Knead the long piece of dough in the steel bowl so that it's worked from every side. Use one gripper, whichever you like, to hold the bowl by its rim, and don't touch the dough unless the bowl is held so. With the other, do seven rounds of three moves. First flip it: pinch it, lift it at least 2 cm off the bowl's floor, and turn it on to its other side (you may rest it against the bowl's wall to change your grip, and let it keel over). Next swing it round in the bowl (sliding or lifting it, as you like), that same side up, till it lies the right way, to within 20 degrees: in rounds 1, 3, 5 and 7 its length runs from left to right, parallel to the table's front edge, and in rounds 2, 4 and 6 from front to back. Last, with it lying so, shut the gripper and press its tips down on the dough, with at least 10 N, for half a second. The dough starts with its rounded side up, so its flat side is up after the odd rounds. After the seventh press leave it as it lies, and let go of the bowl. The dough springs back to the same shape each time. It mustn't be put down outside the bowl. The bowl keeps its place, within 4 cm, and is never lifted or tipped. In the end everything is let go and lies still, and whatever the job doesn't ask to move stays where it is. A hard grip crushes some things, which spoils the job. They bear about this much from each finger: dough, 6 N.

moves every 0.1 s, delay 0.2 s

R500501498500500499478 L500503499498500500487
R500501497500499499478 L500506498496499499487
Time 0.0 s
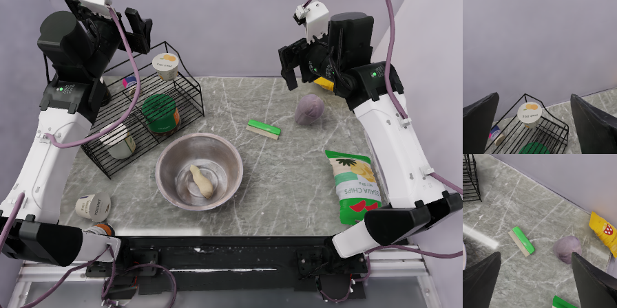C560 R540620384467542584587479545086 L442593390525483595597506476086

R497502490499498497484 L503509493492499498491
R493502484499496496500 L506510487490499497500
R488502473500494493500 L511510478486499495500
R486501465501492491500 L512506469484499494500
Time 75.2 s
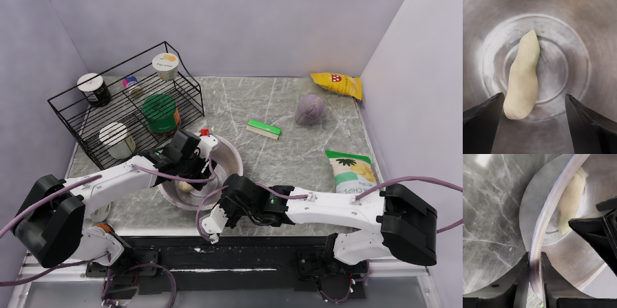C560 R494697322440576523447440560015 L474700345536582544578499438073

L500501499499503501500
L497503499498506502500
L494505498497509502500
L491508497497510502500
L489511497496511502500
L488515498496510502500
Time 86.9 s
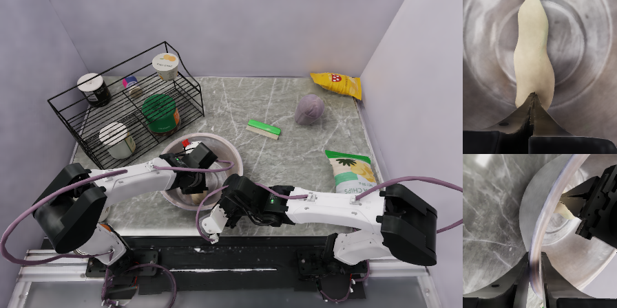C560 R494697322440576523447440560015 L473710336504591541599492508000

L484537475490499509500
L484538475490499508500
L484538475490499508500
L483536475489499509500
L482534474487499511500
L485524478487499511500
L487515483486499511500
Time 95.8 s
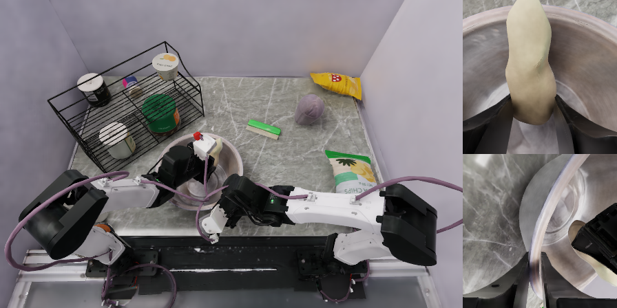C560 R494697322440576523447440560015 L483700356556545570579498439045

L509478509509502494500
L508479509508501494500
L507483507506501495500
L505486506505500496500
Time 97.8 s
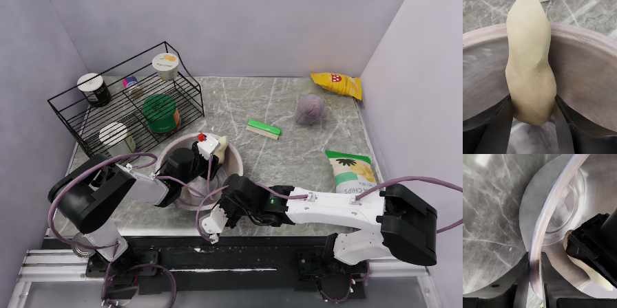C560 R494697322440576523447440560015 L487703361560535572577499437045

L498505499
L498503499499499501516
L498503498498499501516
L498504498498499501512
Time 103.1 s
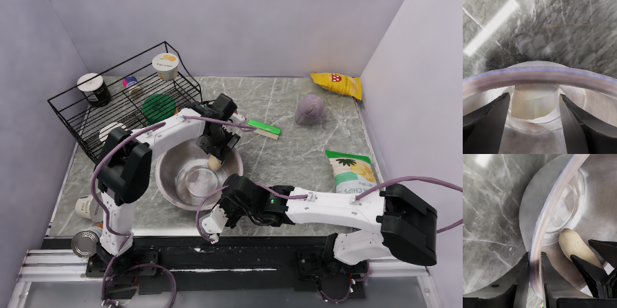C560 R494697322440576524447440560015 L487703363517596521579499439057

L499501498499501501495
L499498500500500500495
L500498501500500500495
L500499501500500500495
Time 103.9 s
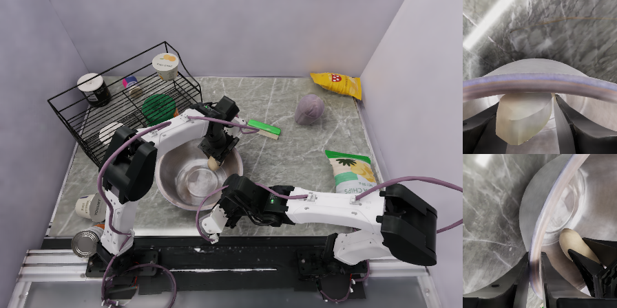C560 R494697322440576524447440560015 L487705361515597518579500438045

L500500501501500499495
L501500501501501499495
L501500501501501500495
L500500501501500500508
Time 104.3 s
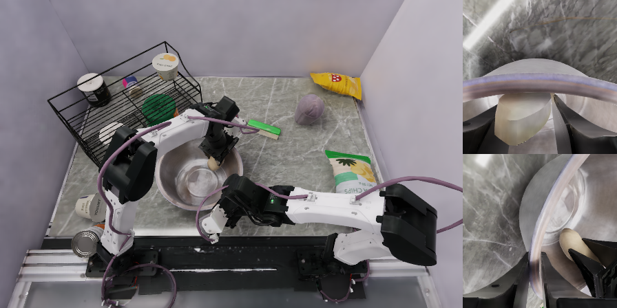C560 R494697322440576524447440560015 L487705361515597518579500438042

hold
L501499502501500499500
L502498503502500498500
L502493503504500496500
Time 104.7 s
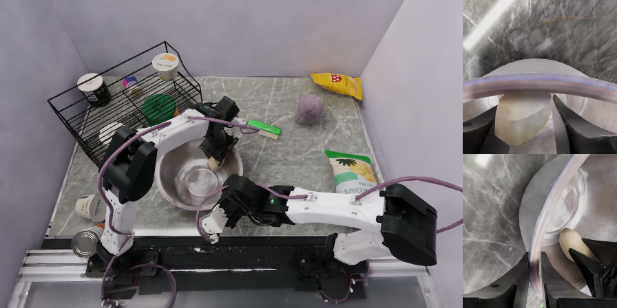C560 R494697322440576524447440560015 L487705361515597518579500438041

L502488503507500494500
L503481502510500491500
L503475502513500489500
L503469502516500485500
L504462504520500482500
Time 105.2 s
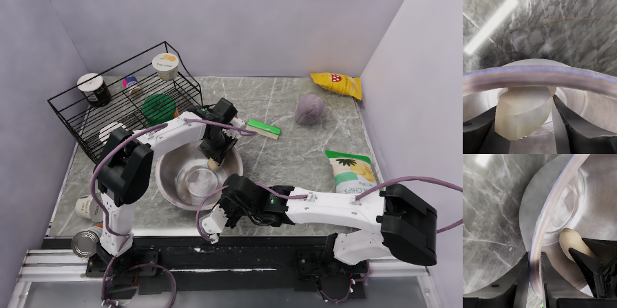C560 R494697322440576524447440560015 L487704361519595523579500438041

L507457508524500479500
L510454511526499476500
L512456514527499474500
L512458515527499473500
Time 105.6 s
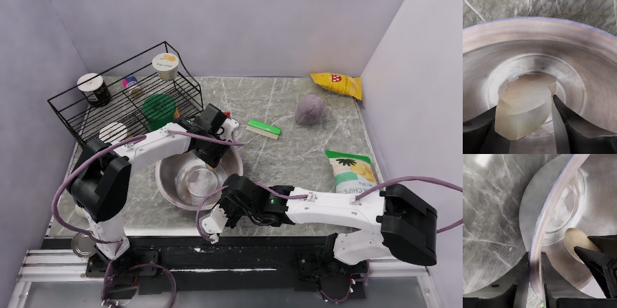C560 R494697322440576524447440560015 L485698358530587538578500438041

L512459515527499473500
L512457516527499472500
L511457513528499471500
L509456510529499470500
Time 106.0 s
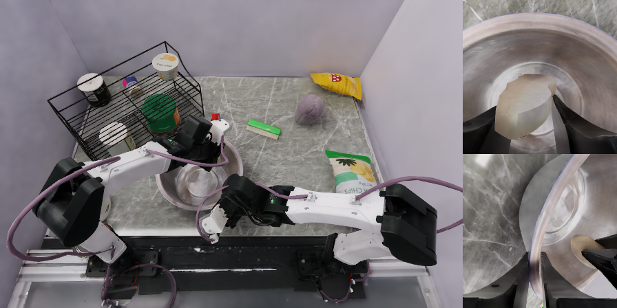C560 R494697322440576524447440560015 L484695357544572554578499438041

L506461506529499469500
L504464504530499468500
L504468504527499471500
L504470503524500473500
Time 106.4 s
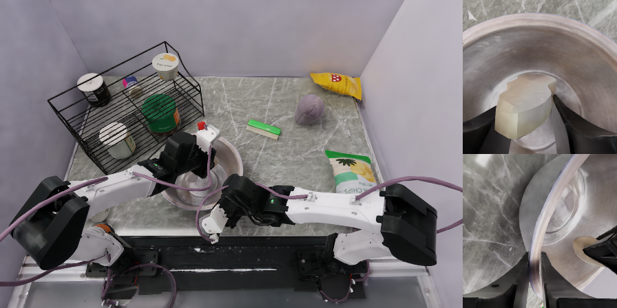C560 R494697322440576524447440560015 L482695354555551566578496438041

L506469505520500477500
L507470507516500481500
L507476507511500486500
L507480507508500489500
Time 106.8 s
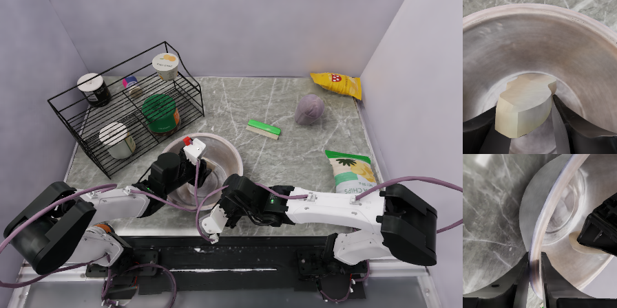C560 R494697322440576524447440560015 L480696351560534572578493438041

L505485505505501491500
L504489503504501493500
L503493502502501494500
L503495502501500495500
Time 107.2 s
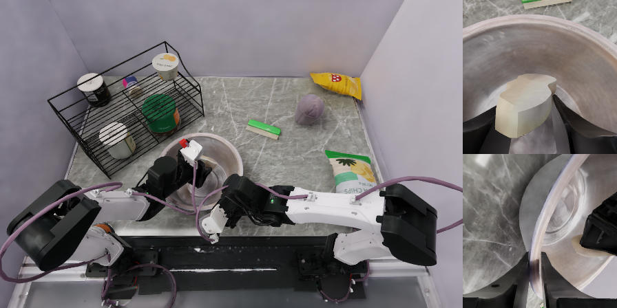C560 R494697322440576524447440560015 L480696352561529574578493438041

L503496502501500495500
L503495502501500495500
L503493503502500495500
L504490504502500494500
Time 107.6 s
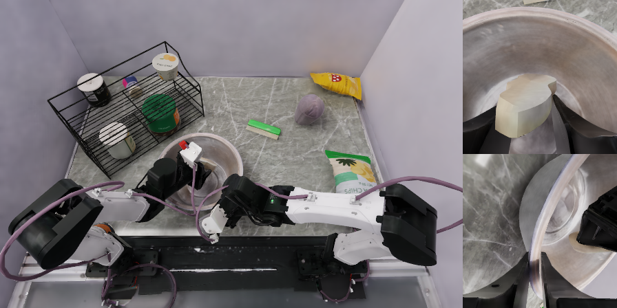C560 R494697322440576524447440560015 L479698351561531573578492438041

L505488505503500494500
L505488505503500494500
L505488505503500494500
L505488505503500494500
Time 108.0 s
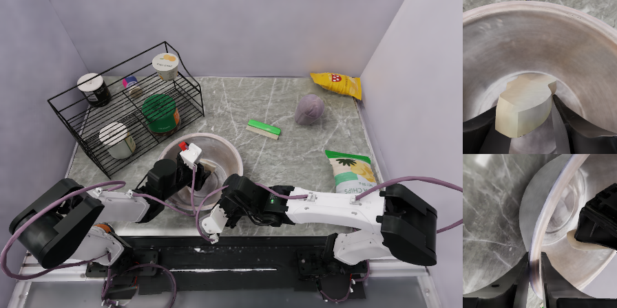C560 R494697322440576524447440560015 L479698350561531573578492438041

L504489505503501495500
L503490504502501496500
L502493503501501497500
L502496502
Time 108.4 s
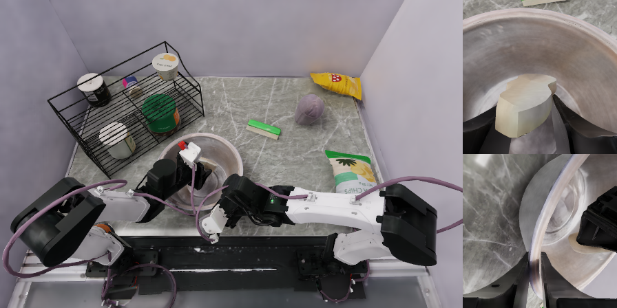C560 R494697322440576524447440560015 L480697351562527574578490438041

L502497501
L501498501
L501498501
L500499502
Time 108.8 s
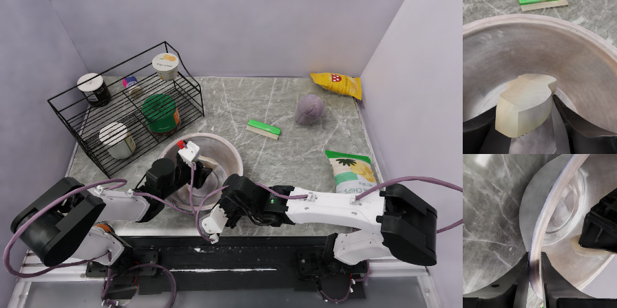C560 R494697322440576524447440560015 L480696351563526573577489437041

L500499502
L500499502
L501499501
hold
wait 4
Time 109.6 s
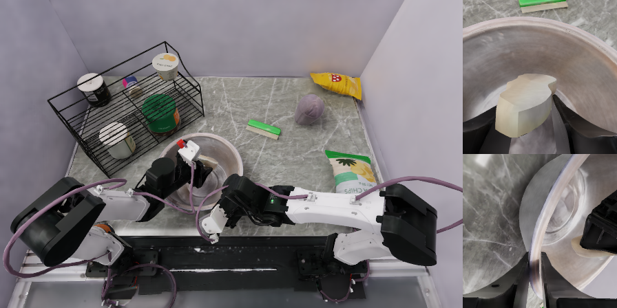C560 R494697322440576524447440560015 L480695352563526573577489437041

L501499501501500500500
L501497502503500499500
L502500503503500499500
L503503504504500498500
L503509504503500498500
L503513503502500499500
L501514501501500500500
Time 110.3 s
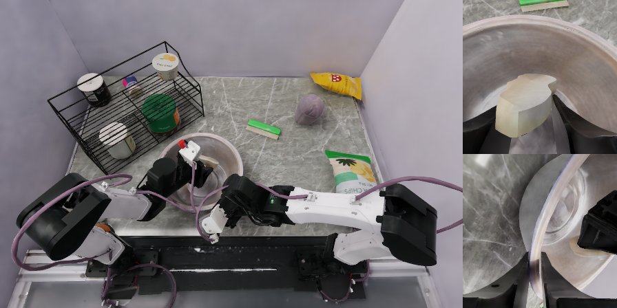C560 R494697322440576524447440560015 L481698353563526573577489437041

L500512499501500500500
L499506498501500500520
L499501498502500499520
L499499497502500499515
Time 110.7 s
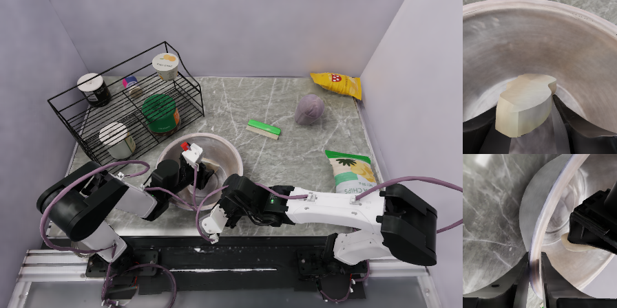C560 R494697322440576524447440560015 L482703353563528573577489438046

L498503496
L497507495
L496509494498500502500
L496510494497500503500
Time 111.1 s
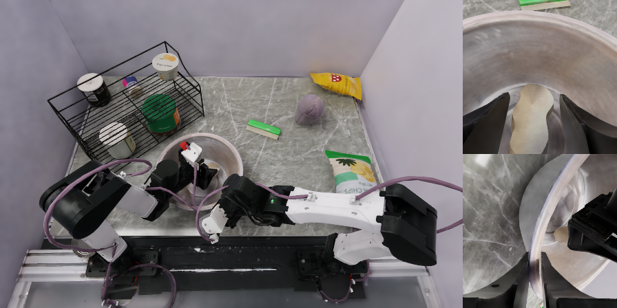C560 R494697322440576524447440560015 L482700354563523574577489437061

L495512492496500503500
L494512491496500504500
L491514488494500505500
L489514487492500507500
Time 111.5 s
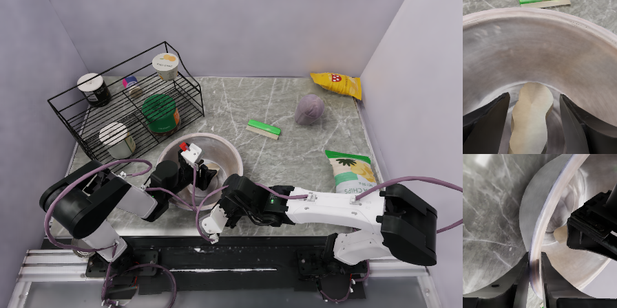C560 R494697322440576524447440560015 L481702353563524574577489437061

L486513485490500510513
L485510483488500512513
L485510483485501516510
L485512484482501519500
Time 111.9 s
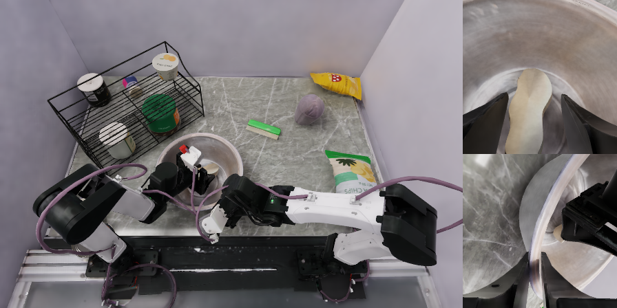C560 R494697322440576524447440560015 L479703350562532572578489438073

L488511488480501522500
L488509489479501523500
L487508489478501524500
L487507487477502525500
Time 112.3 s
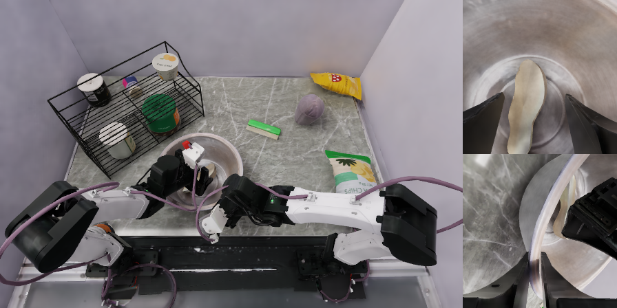C560 R494697322440576524447440560015 L478702349557549566578491439073

L488504487478502524500
L489504487479502523500
L489508487481502521500
L489509487483502520500
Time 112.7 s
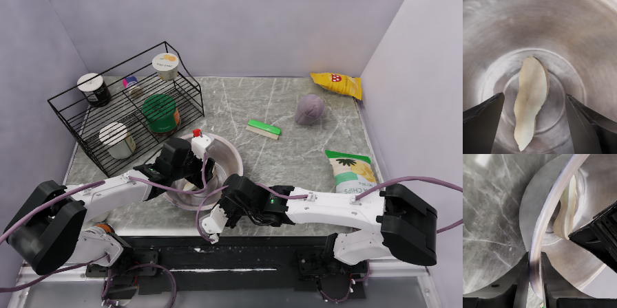C560 R494697322440576524447440560015 L478699350549566557579494439073

L491507489487502515500
L494502493491501511500
L494502493494501508500
L494502493496501507500
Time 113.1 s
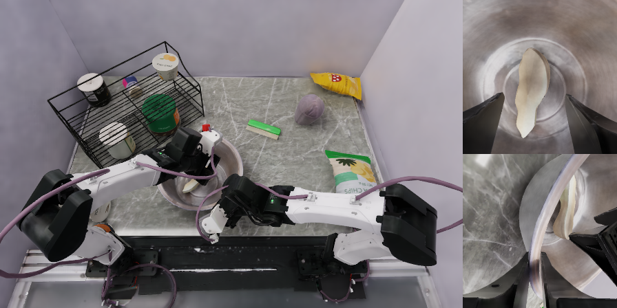C560 R494697322440576524447440560015 L478700350541578548579497439073

L495501494497501505500
L495501495497501505500
L496500496498501504500
L496499497498501504500
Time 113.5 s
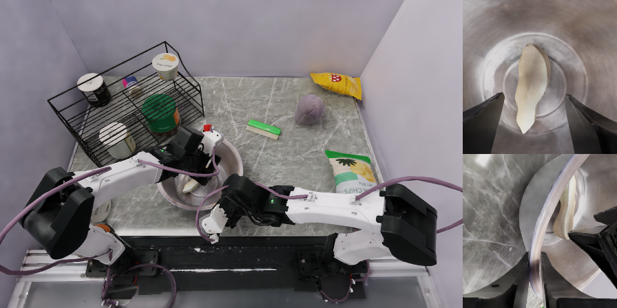C560 R494697322440576524447440560015 L477700349539580546579497439073

L497499497498501503500
L498500497
L498501498
L499502498
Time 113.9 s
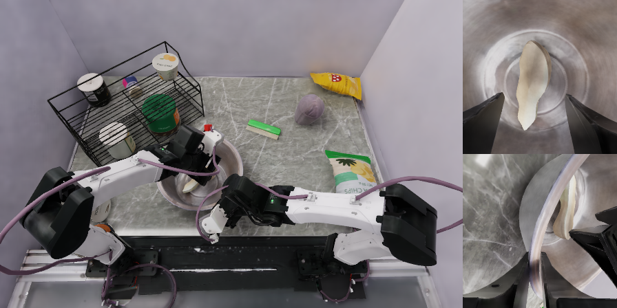C560 R494697322440576524447440560015 L477700349537581545579498438073

hold
hold
hold
hold
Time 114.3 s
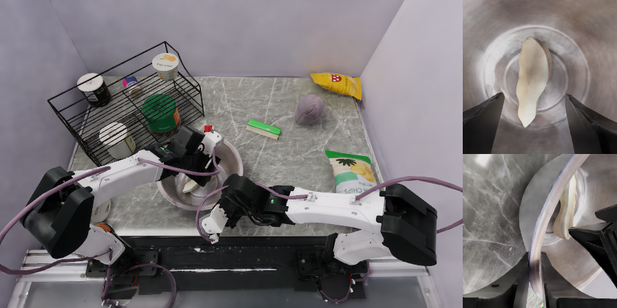C560 R494697322440576524447440560015 L476700348536582544578499438073

L501500501500501500500
L502501500500503501500
L503503501499505501500
L503504502498507502500
L504508503497508502500
L504510503497509502500
L505515503496509502500
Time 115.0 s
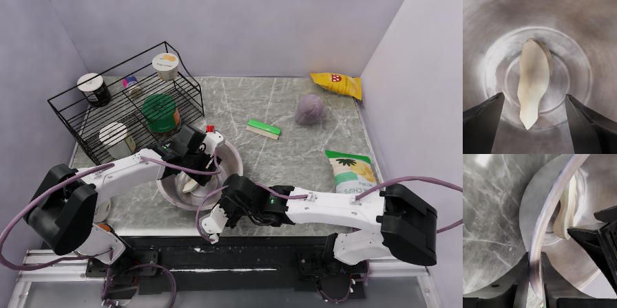C560 R494697322440576524447440560015 L477702349536583542576501435073

L504517503496509502500
L504518505496508501500
L504519505497506500500
L503517506499504498495
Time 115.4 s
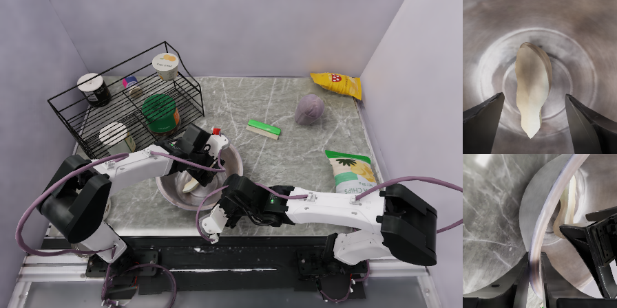C560 R494697322440576524447440560015 L478707349535587535570501428073

L503515507500502497495
L502512506501501497495
L500513503500500497495
L498513499499500498495
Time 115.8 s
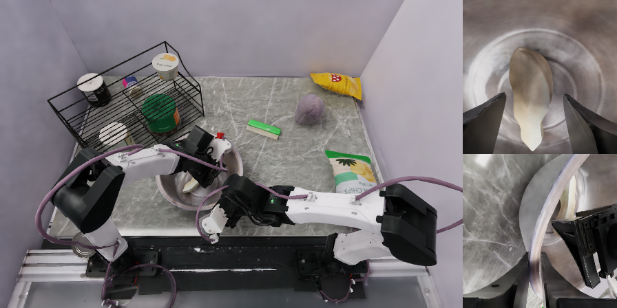C560 R494697322440576524447440560015 L479712351535588533567501426069

L496513497498500498495
L495511496498500498495
L496509497498500498495
L496507497498500498495
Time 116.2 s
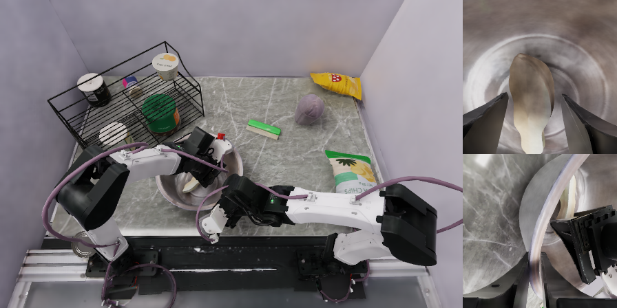C560 R494697322440576524447440560015 L479714351535587534567501426062

L496506498498500498495
L496506497498499498495
L496506497498499499495
L496506497498499499495
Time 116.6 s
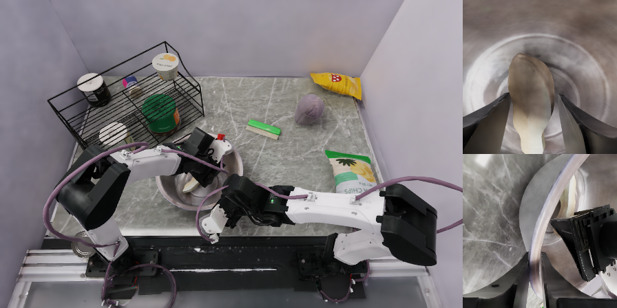C560 R494697322440576524447440560015 L479715351536587533567501426056

L499503498498500499495
L500501499499500499495
L500500499500500499495
L500500500500500500495
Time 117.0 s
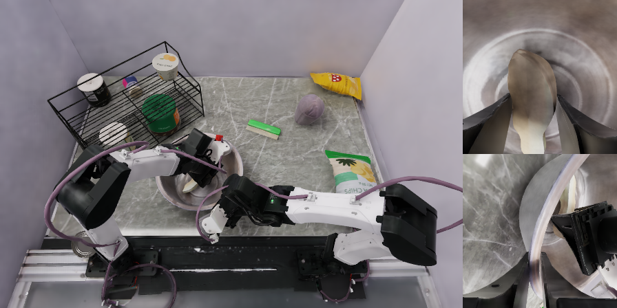C560 R494697322440576524447440560015 L478716350536588532567499426049

L500500500500500500495
L500499501500500500495
L500499500500500500495
L500499500500500500495
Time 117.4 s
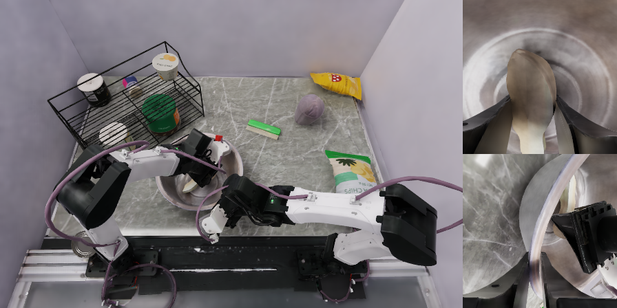C560 R494697322440576524447440560015 L478716350537587532567499426045

L500498499500500501508
L500497498
L500495497499503501500
L500493496499506501500
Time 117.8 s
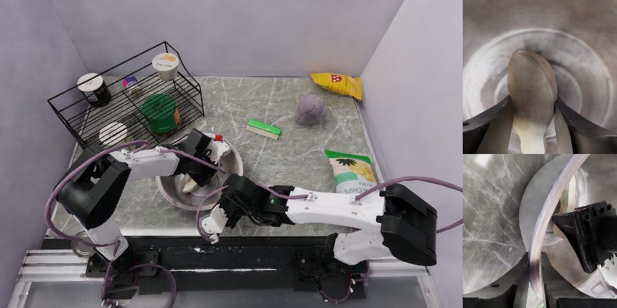C560 R494697322440576524447440560015 L478716350537587532567499426044

L501490495499511501500
L501487493499516500500
L502485492499521500500
L503485491500525499500
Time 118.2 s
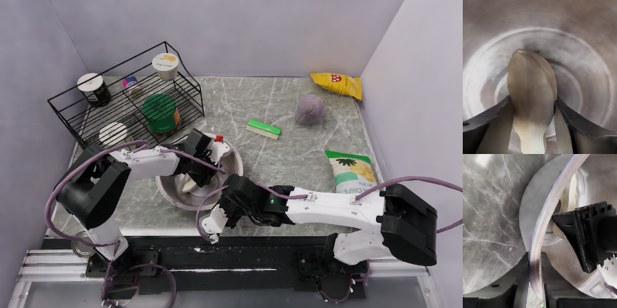C560 R494697322440576524447440560015 L478716350538588530563499422044

L504485490500529498500
L504485491501531497500
L504485492501532497500
L505484494502532497500
